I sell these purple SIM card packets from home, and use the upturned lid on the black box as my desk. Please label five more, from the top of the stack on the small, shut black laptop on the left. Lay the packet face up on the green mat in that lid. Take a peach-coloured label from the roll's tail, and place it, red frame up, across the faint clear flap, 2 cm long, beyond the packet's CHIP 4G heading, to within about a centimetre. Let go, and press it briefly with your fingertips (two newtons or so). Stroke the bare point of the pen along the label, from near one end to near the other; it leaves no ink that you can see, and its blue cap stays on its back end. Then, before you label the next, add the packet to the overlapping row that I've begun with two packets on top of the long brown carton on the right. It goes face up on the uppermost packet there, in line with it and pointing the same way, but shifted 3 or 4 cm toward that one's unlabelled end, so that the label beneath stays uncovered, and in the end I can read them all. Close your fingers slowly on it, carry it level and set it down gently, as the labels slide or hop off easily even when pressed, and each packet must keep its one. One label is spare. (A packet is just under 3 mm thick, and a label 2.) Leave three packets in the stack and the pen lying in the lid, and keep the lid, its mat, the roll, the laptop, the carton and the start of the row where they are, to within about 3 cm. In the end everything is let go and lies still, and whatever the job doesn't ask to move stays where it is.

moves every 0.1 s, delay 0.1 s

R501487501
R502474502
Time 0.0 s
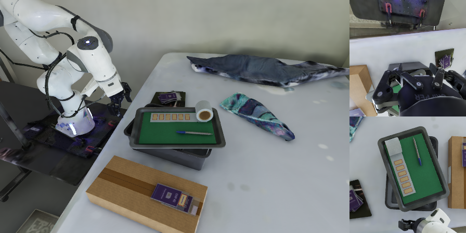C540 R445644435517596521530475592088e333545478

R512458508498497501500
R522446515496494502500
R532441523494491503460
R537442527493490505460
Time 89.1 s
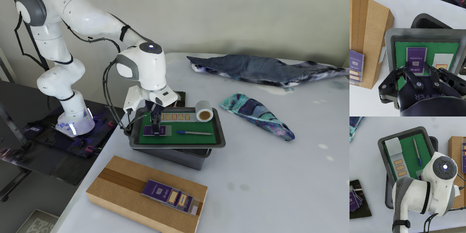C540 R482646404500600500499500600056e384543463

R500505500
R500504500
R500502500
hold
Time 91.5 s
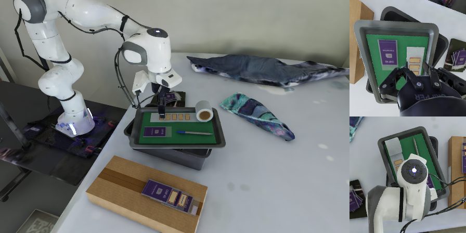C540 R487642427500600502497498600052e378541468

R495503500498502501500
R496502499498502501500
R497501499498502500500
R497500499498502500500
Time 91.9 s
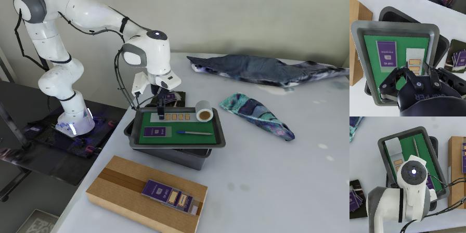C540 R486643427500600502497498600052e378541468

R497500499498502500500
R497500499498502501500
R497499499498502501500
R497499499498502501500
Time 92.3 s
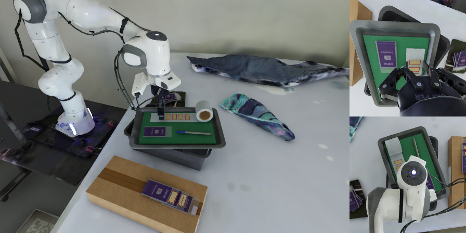C540 R486644427500600502497498600052e378541468

R497499499498502501500
R497500499498502501500
R498500499498502501500
R498502498
R498503498
R498505497
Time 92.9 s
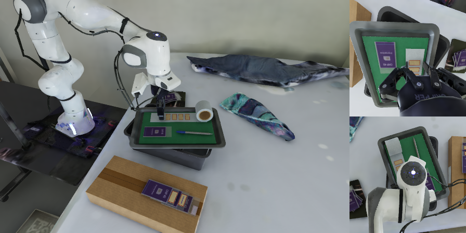C540 R486644428500600502499498600052e378541468

R498505497
R499506497
R499505497
R500504497
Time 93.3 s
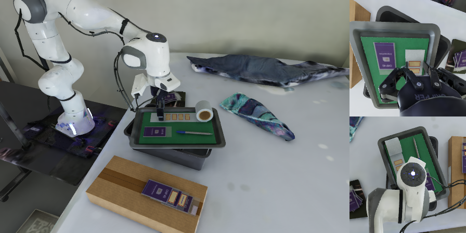C540 R485646428500600502499498600052e378541468

R500503496
R500502496
R500501496
R500501497
R500501497
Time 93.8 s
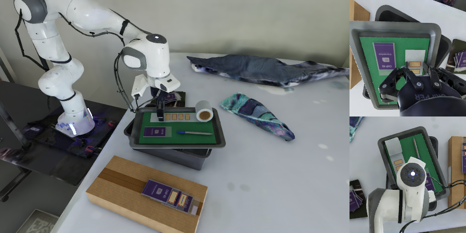C540 R485646428500600501499499600052e378541468

R500500497
R500500498
hold
hold
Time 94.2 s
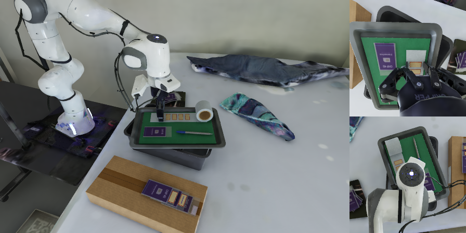C540 R485647427500600500499500600052e379541468

hold
hold
R500499500500500500468
R500499500500500500468
R500499500500500500471
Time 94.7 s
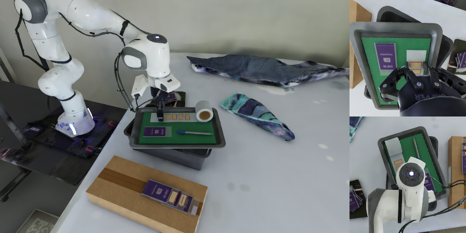C540 R485647427500600500499500600045e379541468

R499500502501500500480
R499500502501500500482
R499500502501500500482
R499496502501500500482
R499491502
R499483502
R499475502
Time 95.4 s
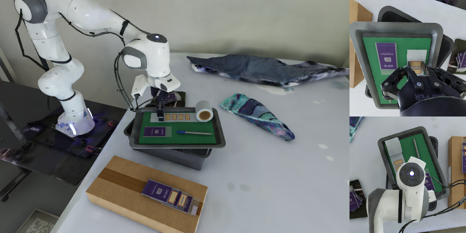C540 R485646426500600499499501600039e379541468

R503472489
R506473477
R510479464
R513486455
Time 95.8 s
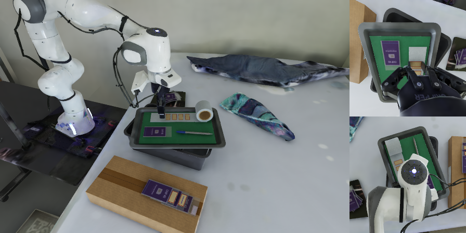C540 R487640423501600499501501600039e379541467

R516493451
R518497453502499502490
R518499459502498502490
R516499468503498502490
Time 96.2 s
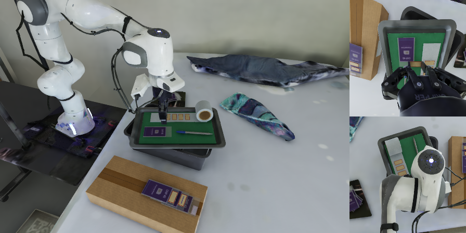C540 R489638411501600497502503600039e383542465

R512503481503498501490
R509506491504498501490
R505507498504498501490
R504507500503498500490
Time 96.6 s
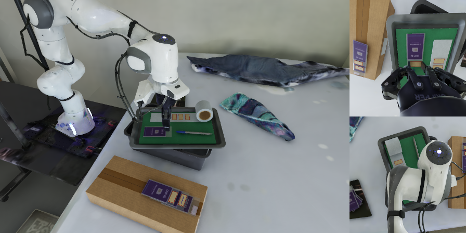C540 R493640403500600497502503600039e389544462

R503504500503498500490
R504502500503498499490
R504501499503498498490
R504501499503498498490
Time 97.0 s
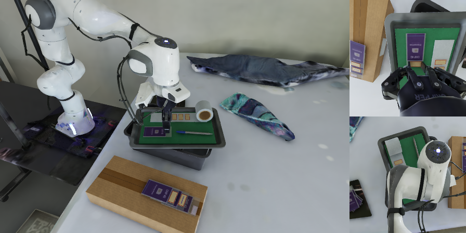C540 R492642404498600498502502600039e391545461

R504500499502498498490
R504500499502498498490
R504500499502498498490
R504500499502498498490
R504500499502498498490
R504500499502498498490
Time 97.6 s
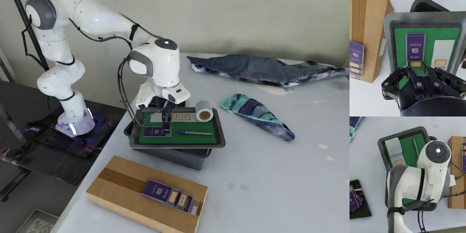C540 R493643404498600498502502600039e391545461

R504500498
R503500498
R503502499
R502504500
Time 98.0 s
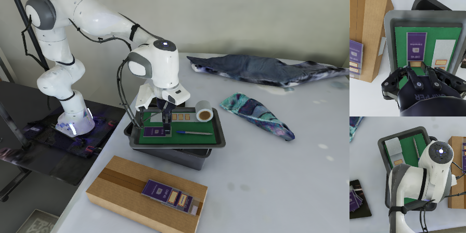C540 R493644403500600500500500600039e392545461

R502505501
R502506501
R501506501
R501506501
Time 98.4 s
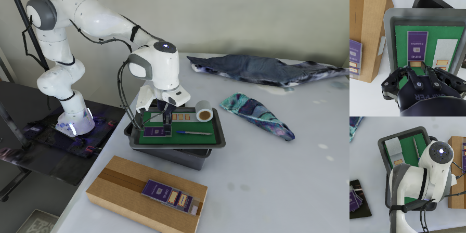C540 R493645403500600500500500600039e392546461

R500505502
R500503502
R499501502
R499501502
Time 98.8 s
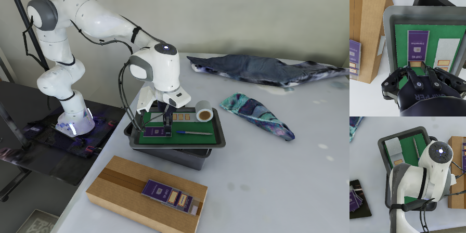C540 R494646403500600500500500600039e393546460

R499501502
R499501502
R499501502
R499501502
R499501502
R499501502
R498501501
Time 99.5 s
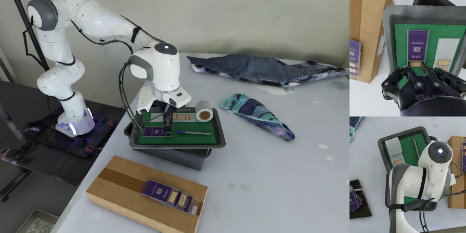C540 R494646403500600500500500600039e393546460

R498501501
R498501501
R498501501
R498501501
R498501501
R498501501
R498501501
R498501501
R498501501
R498501501
R498501501
R498501501
R499500501500500500514
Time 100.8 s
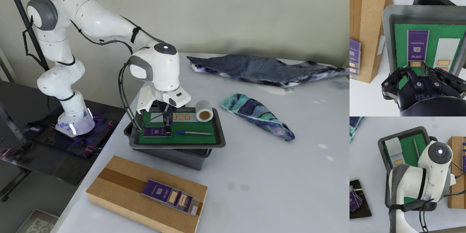C540 R494646403500600500500500600039e393546461

R500499500500500500514
R500495500500500501514
R501489498500500500507
R501486497
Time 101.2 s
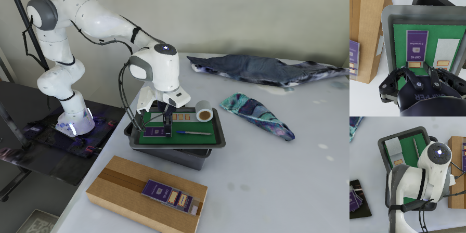C540 R494647404500600500500500600053e392546461

R501483497
R501483497
R501484497
R501486498500500501464
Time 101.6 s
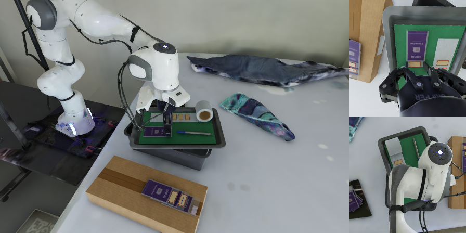C540 R494646403501600500500500600053e392546461

R501488498500500501464
R501489498500500501466
R502490497500500501476
R503493497500500501486
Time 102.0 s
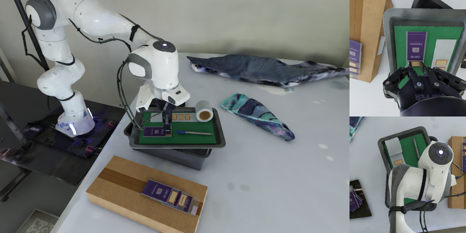C540 R493644404500600500500500600026e392545461

R502497497
R502503497
R501508497
R501511497
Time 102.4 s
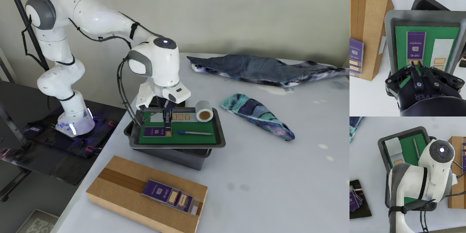C540 R494642403500600500500500600016e391545461

R501512497
R502513497
R502512497
R502511497
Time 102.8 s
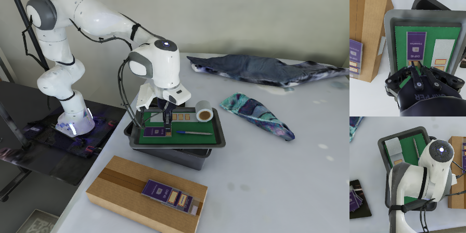C540 R493643403499600501500499600016e392546461

R502509497
R503507497
R503507497
R503506497
R503506497
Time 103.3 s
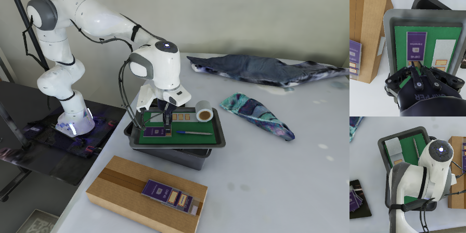C540 R493644403498600501500499600016e393546461

R502505498
R501503499
R501502499
R500502500
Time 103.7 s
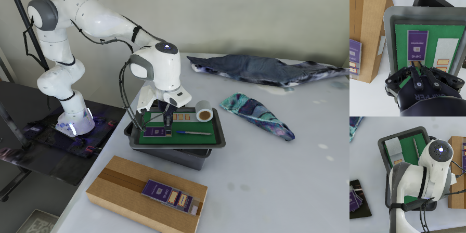C540 R494645403499600500500500600016e393546460

R499502500
R499502501
R499502501
R500496500
R500491500
R500483500
R500475500
R513473500500501500500
R525473500
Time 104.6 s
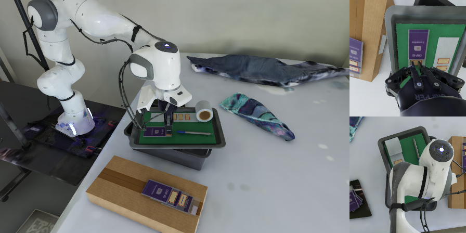C540 R495644402501600499500501600016e393546460

R536478501501503501500
R546484502501504502500
R552490502502505503500
R555494501502505503518
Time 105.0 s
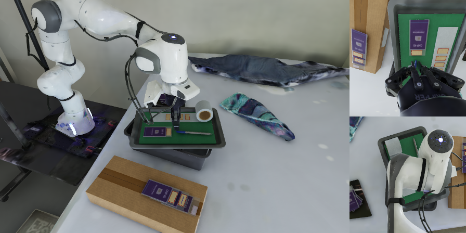C540 R504638401503600498502502600016e398548459

R557496501502505503518
R557496500502505503516
R555496501502504503507
R551496501502503503500
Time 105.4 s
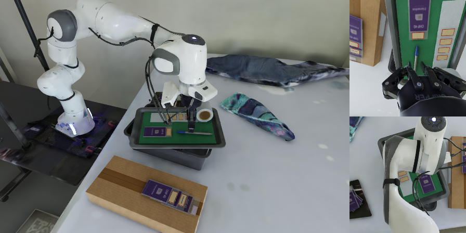C540 R518639400502600498506502600034e409556456

R542495502502503503500
R528499503502502502500
R517502504502502502500
R508503505502501502500
